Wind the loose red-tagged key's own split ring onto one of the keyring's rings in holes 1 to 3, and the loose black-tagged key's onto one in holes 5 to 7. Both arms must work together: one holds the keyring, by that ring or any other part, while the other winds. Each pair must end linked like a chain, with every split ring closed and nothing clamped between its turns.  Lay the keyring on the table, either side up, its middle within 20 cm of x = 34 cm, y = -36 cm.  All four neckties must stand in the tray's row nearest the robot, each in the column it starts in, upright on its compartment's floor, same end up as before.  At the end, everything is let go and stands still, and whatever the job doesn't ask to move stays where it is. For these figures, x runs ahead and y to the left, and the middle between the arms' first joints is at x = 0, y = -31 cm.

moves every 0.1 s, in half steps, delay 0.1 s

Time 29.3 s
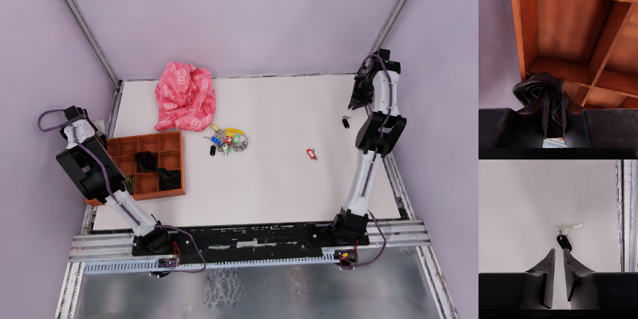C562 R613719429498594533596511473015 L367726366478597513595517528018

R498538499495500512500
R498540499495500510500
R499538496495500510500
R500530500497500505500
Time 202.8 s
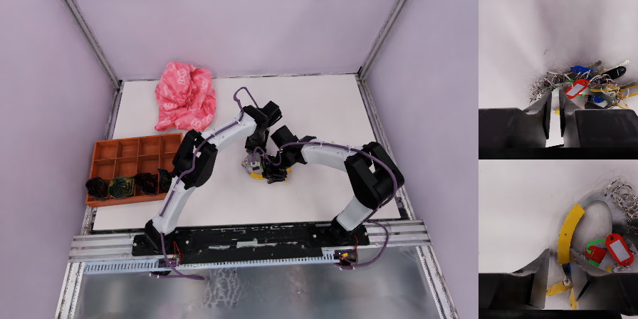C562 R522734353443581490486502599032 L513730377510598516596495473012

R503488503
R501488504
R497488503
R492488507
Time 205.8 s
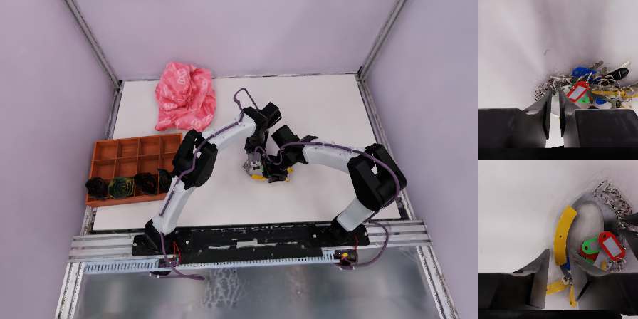C562 R523732353442581491486501599032 L513732377510598516596495473012

L495492491
L495492489
L495492489
L495492489
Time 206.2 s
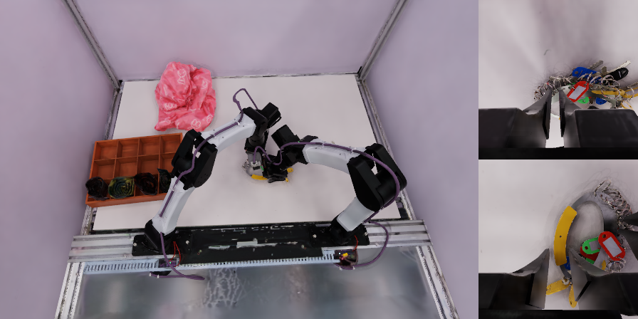C562 R523732353442581491486501599032 L513732377510598517596495473012

L495492491
L495492491
L495492491
L496492493
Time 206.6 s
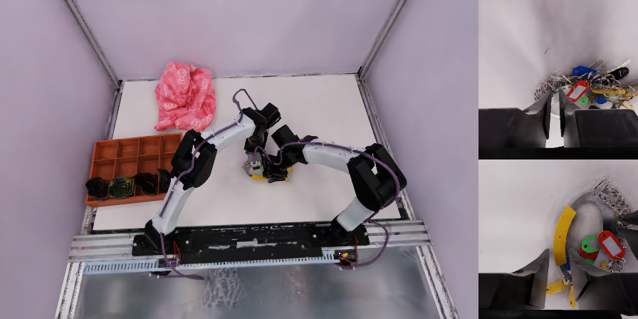C562 R523732353442581491486501599032 L513732376510598517596495473012

L498492494
L501492498
L501492498
L501494498
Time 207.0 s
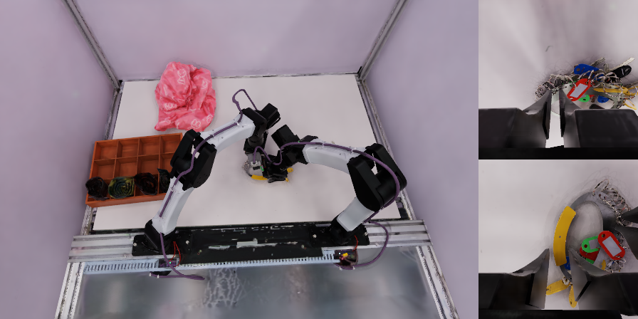C562 R523732353442581491486501599032 L512732376510598516596495473012

L502494499
L502496499
hold
hold
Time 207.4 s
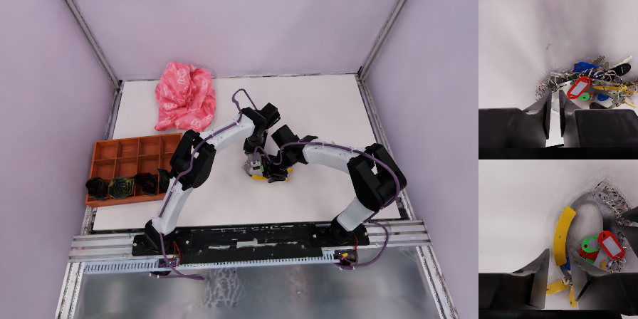C562 R523732353442581491486501599032 L512731375510598516596495474012

hold
L502500501
L502502501
L502502501
L502504501
L503504503
L503506503
L503506503
L503508503
L503508503
L503510503
L503510503
L503510503
L503510503
L503510503
L503510503
L503508503
L501508504
L501508502
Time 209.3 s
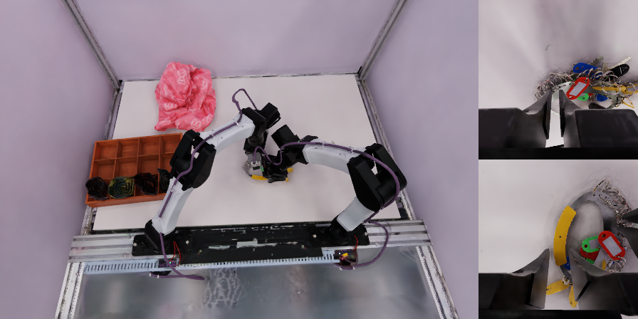C562 R523732353442581491486501599032 L512731376510598517596495474012

L500510500
L498508499
L498508499
L498508499
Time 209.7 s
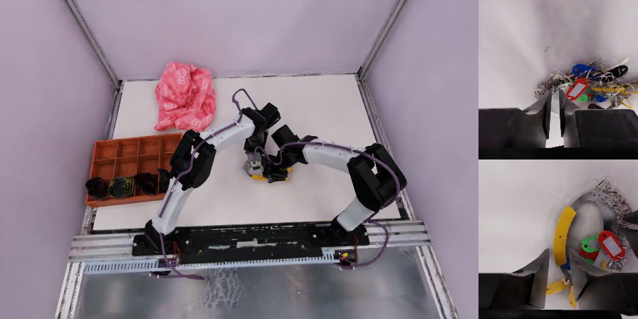C562 R523732353442581491486501599032 L513731376510598517596494474012

L498506499
L498506499
L498506499
L498506499
L498506499
L498506499
L498506499
L498506499
L500504500
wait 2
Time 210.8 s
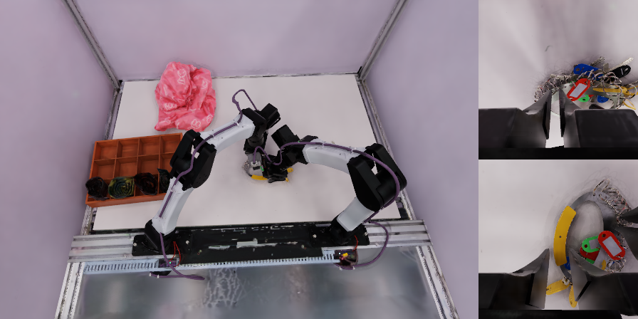C562 R523732353442581491486501599032 L512732376510598516596495474011

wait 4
L501498504
L501498504
L501498504
L502500506
L501500504
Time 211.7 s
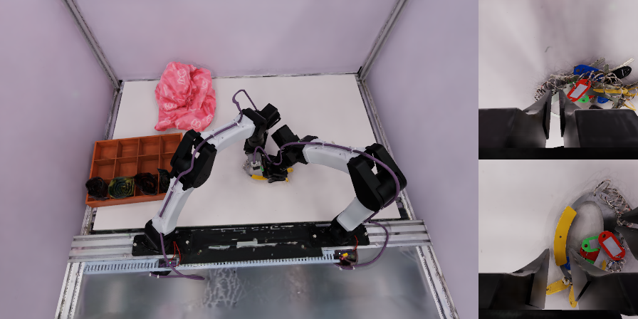C562 R523732353442581491486501599032 L513732376510598517596495474011

hold
hold
hold
hold
L498500501500500500489
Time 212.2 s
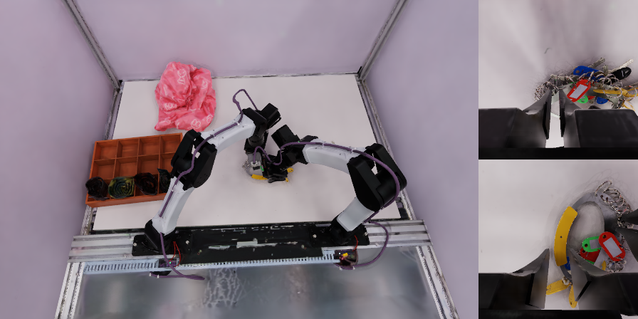C562 R523732353442581491486501599032 L513732376510598517596495474011

L498500501500500500489
L498500501499500498494
hold
hold
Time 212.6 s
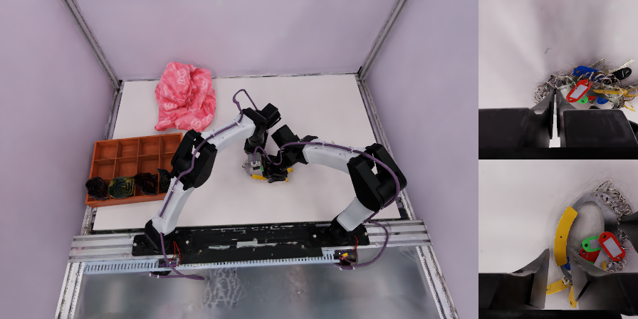C562 R523732353442581491486501599032 L513732376510598517596495474004

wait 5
L500496500
L502492499
L500488500500498492497
L500486500497498484497
L500484500495498476497
L500482500494496473497
L500480500493498471497
L501480498493498471497
